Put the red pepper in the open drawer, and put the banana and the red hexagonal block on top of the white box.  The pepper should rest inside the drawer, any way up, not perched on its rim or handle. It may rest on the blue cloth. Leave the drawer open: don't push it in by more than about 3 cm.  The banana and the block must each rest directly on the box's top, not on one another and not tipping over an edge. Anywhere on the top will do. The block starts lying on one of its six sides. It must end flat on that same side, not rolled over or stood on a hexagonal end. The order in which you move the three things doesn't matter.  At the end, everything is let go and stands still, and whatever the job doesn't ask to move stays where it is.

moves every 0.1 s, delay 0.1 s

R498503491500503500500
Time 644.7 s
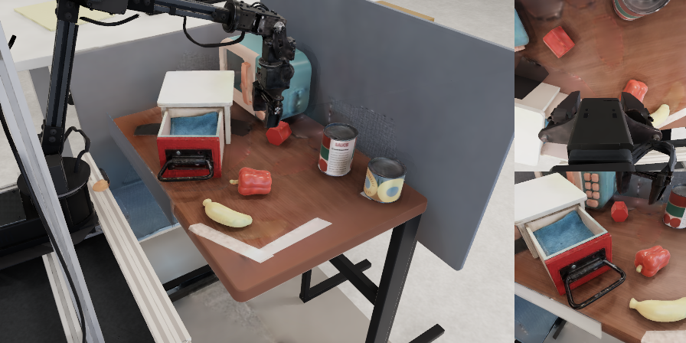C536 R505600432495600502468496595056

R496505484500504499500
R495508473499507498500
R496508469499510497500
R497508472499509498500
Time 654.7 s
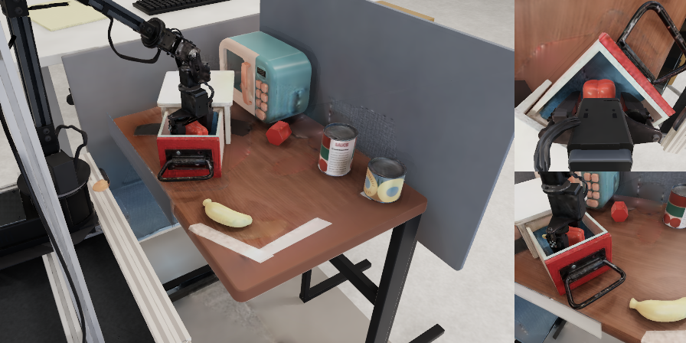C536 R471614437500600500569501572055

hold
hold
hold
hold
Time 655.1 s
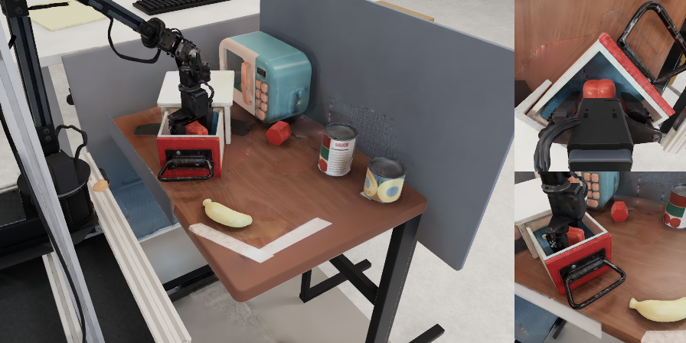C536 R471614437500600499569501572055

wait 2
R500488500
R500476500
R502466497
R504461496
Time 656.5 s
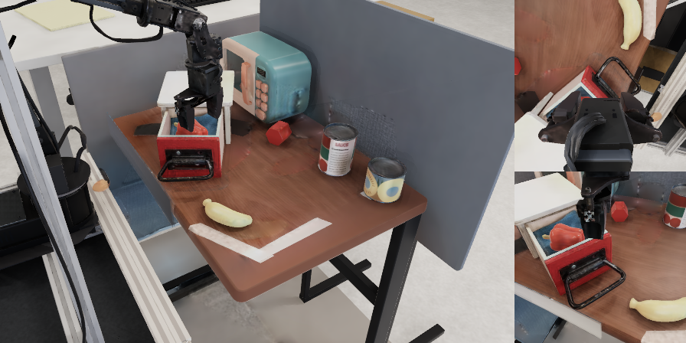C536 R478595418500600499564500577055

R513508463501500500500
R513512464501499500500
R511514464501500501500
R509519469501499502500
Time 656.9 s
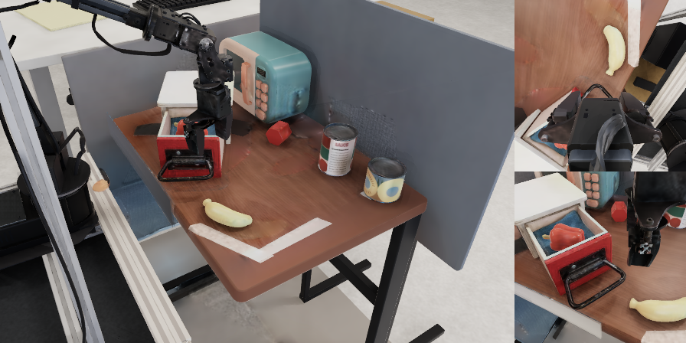C536 R483598404501600499560500580055

R508520474500499501500
R506518480500499501500
R504515484501499501500
R502509490
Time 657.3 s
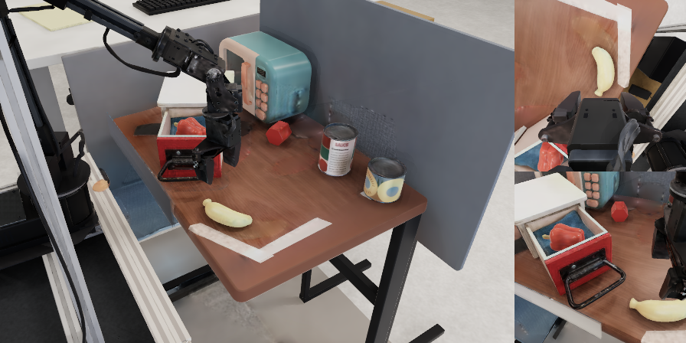C536 R487605395501600499558501582055

R500510494501499501500
R501511497
R500511497
R500509497501498501500
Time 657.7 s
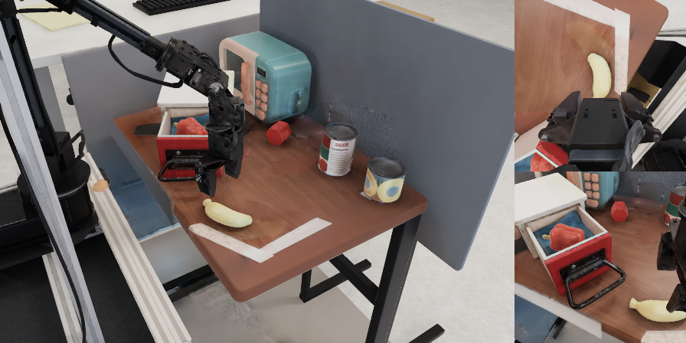C536 R487609393501600498556501583055

R499508497
R500508497
R500509497501499500500
R500507498
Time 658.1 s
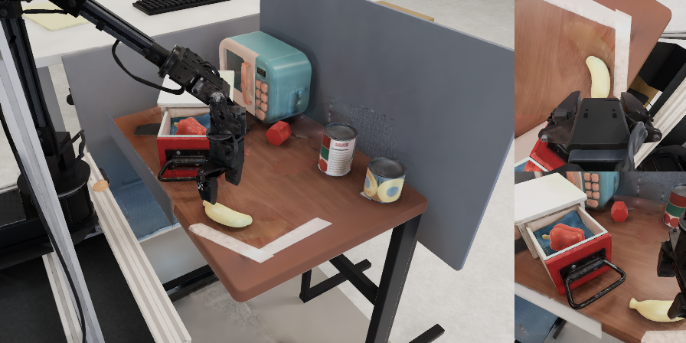C536 R487611392501600498554501584055

R499504499
hold
hold
hold
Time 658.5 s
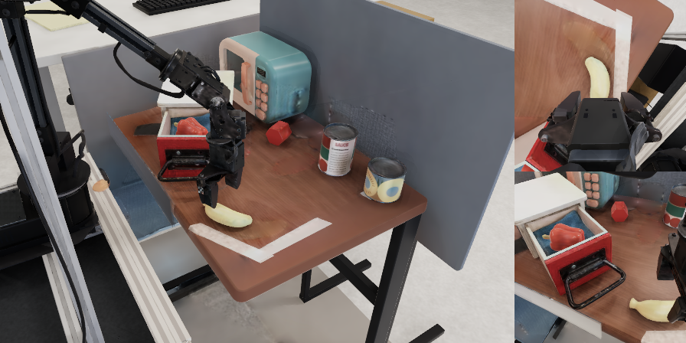C536 R487613392501600498554501584055

hold
hold
hold
hold
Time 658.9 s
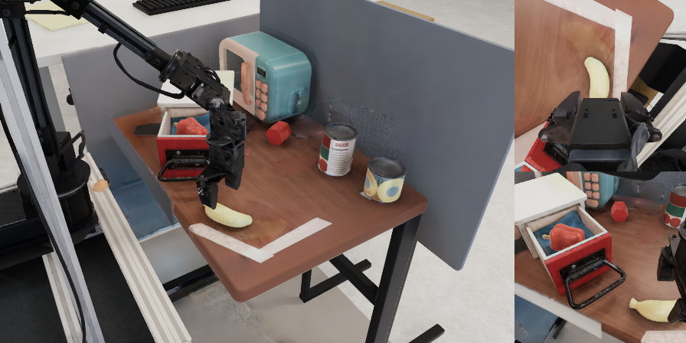C536 R487613392500600499554501584055

R501510500
R501518501
R498516501
R498513501
R500512501
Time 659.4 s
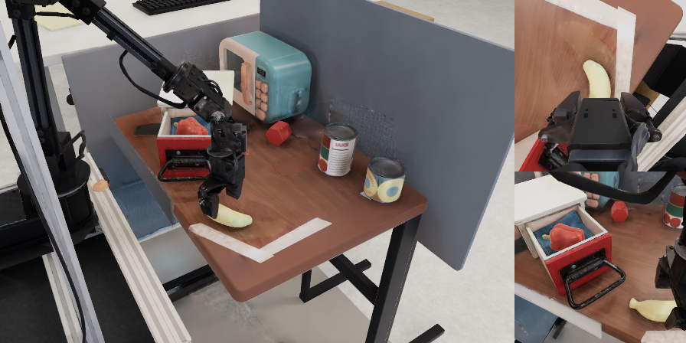C536 R488618392501600499554500584055

R499511501
R499509502
R499508502
R500508502
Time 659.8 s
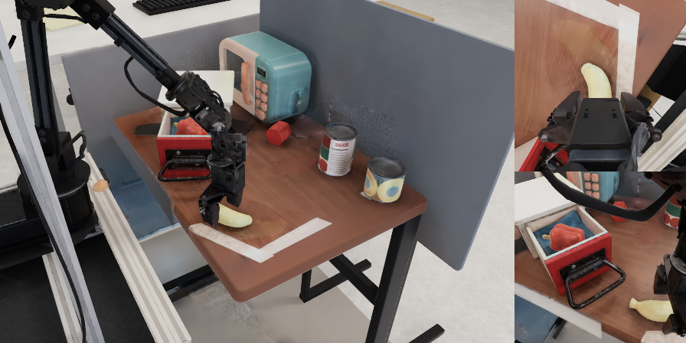C536 R488622392501600499554500584055

R499508501
R499507501
R499504501
R500502501
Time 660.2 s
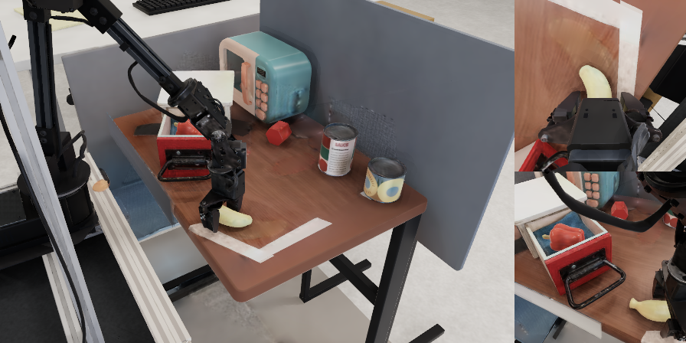C536 R487625392501600499555500584055

hold
hold
R501499502
hold
R500500501500499500460
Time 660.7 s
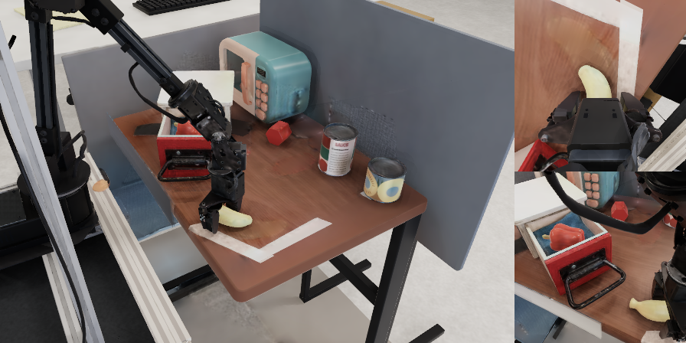C536 R487626392500600499555500584055

R500500500500499500460
R500500500500499500460
R500499500500500500470
R501499500500500500470
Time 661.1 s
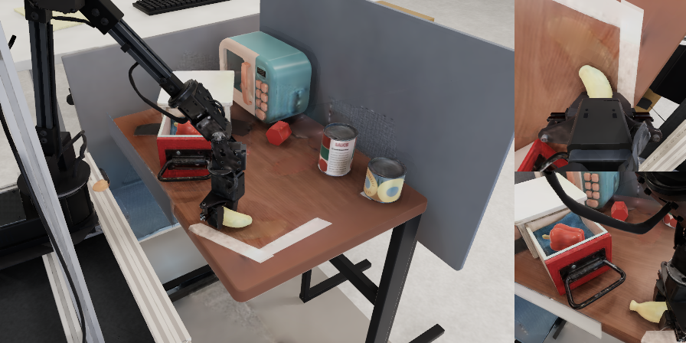C536 R487626392500600499554500584031

R500500500500500500471
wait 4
R500486500
R500472500
R501455500
R503444500
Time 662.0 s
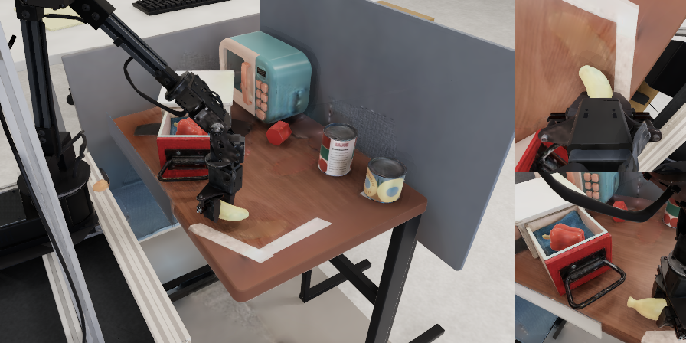C536 R486620392497600500554502584030

R501452508499500497490
R498464515499500497490
R494475523
R492481531
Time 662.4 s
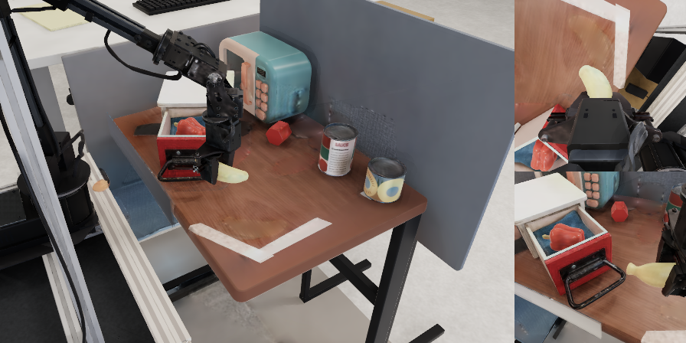C536 R486604395499600500555500584030

R490484535
R493488525499497499490
R493490525499497499490
R490490530
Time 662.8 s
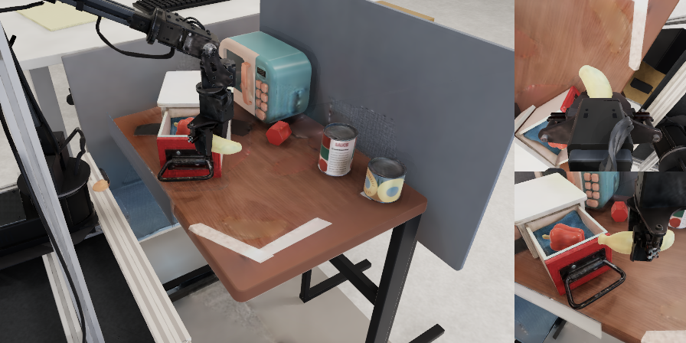C536 R483599407499600501555500584030

R489489536
R492491526500497499490
R491493525
R490493530
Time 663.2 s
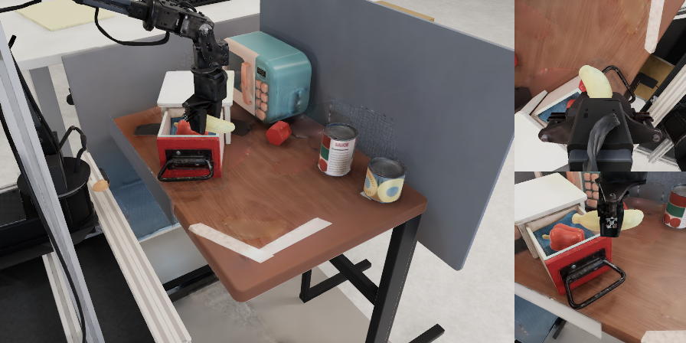C536 R480596418499600501554500584030

R488493536
R491495525499497500490
R491497525498498500490
R490497531
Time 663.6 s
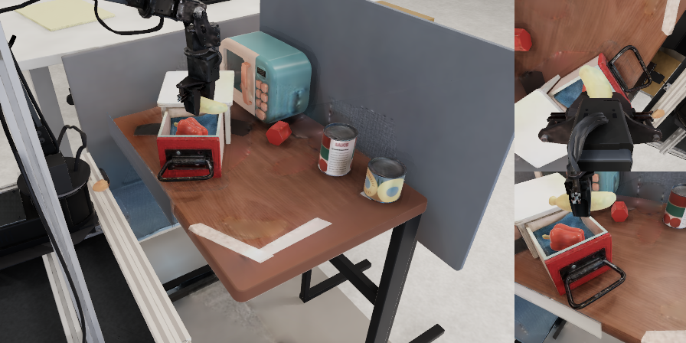C536 R476593429500600502554498584030

R488497536498497500490
R491498524498497500490
R491500524
R490501530
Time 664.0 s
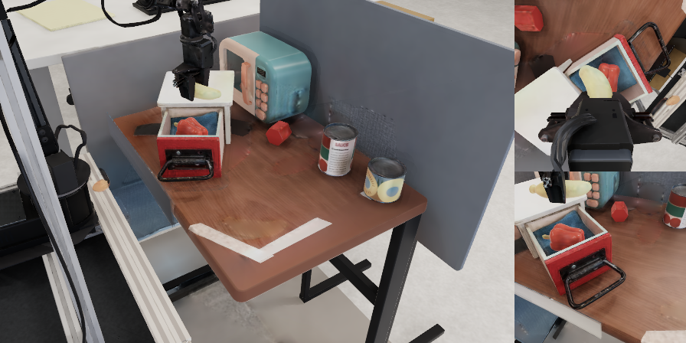C536 R473592441499600502554499584030

R488502535
R491502524498497499490
R492504520
R493506520
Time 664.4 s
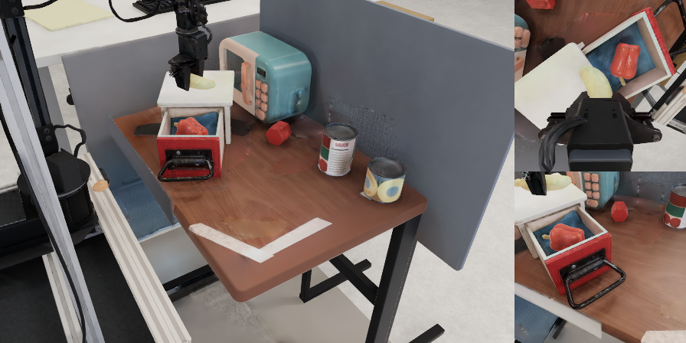C536 R469593452499600502554499584030

R493506520
R495506517
R497504511
R499506506
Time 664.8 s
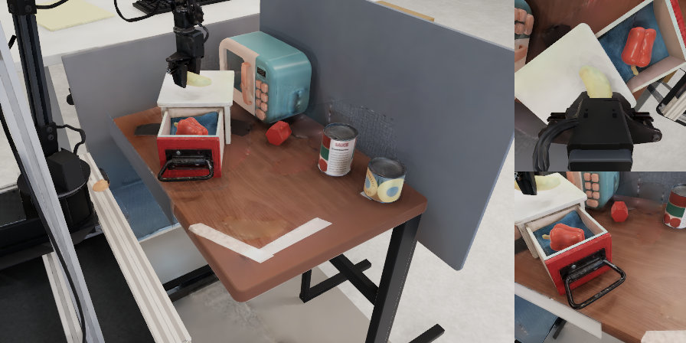C536 R467595459498600501553500585030

R500508503
R501508502
R500507502
R501508501
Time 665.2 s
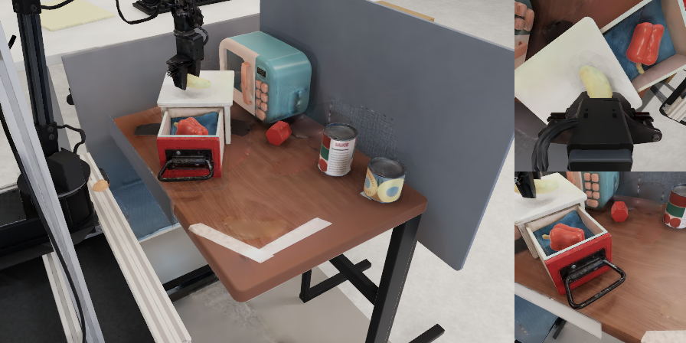C536 R467597461499600501553500585030

R500509500
R500508500
R500504500
R500502500
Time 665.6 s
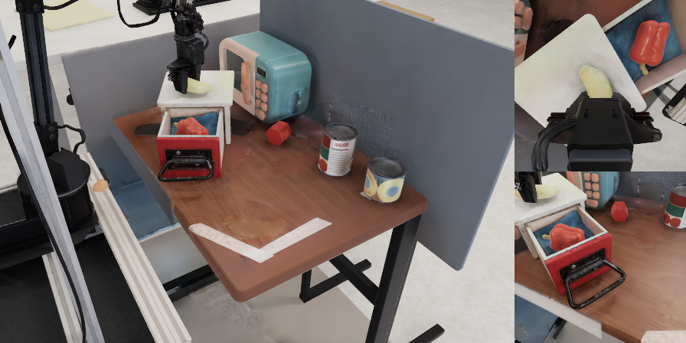C536 R467599461499600501553500585030

hold
hold
hold
hold
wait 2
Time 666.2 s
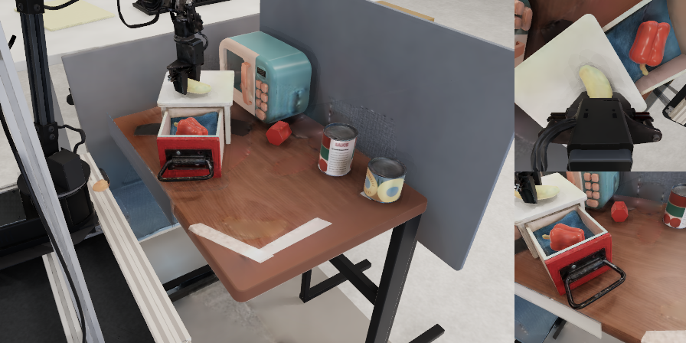C536 R467600461500600500553500585030

hold
hold
R500500500500500500516
R501500499500500500516
R500500500500500500513
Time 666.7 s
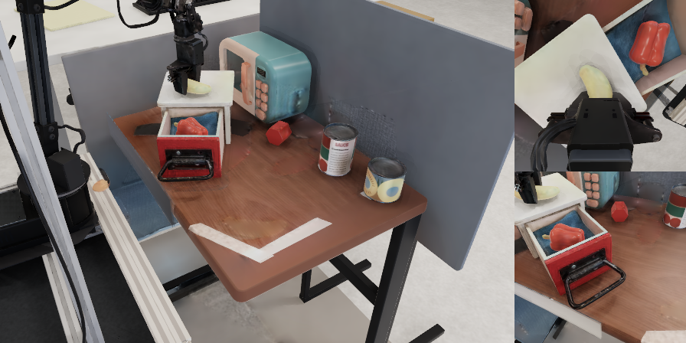C536 R467600461500600500553500585037

hold
hold
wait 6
R500487500
R501475500
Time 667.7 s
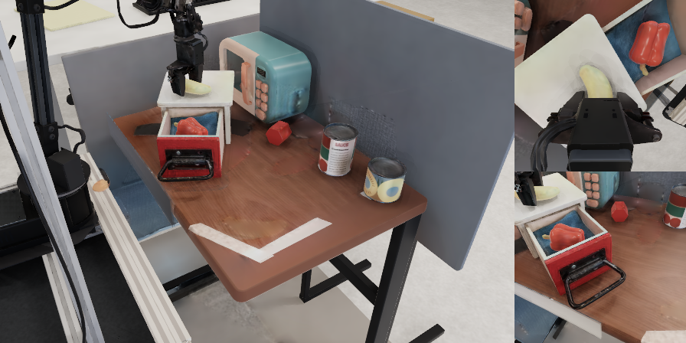C536 R467600461500600500553500585045

R504458499500501500512
R508445499501501499512
R516443499502501499507
R523447498
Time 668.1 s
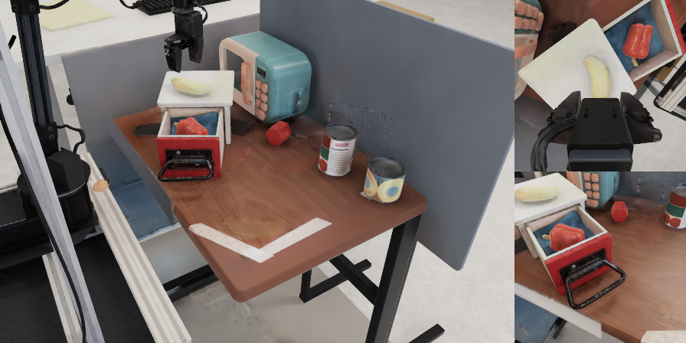C536 R467584462499600498553502585055

R532460495
R537472494
R540490493
R540499494500502500500
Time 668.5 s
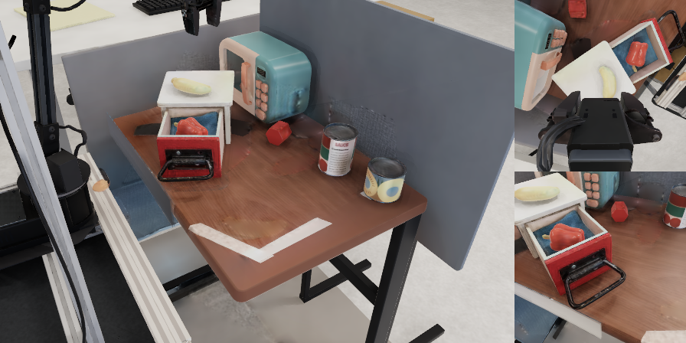C536 R478568461501600501553499584056

R533504493
R530510493
R531516493
R533520493
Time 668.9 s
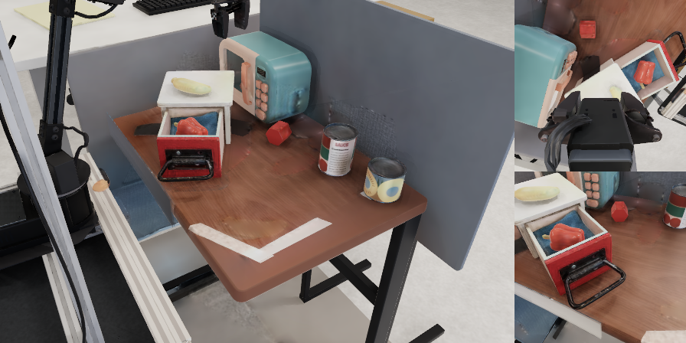C536 R491571460501600500555500584056

R522513494
R520516495
R522522497501500500500
R525527495
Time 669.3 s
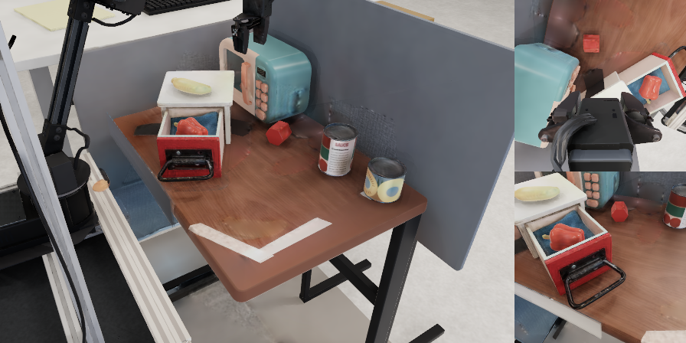C536 R500578458500600499555501583056

R517518495
R514519496501501500500
R515526498
R516532496
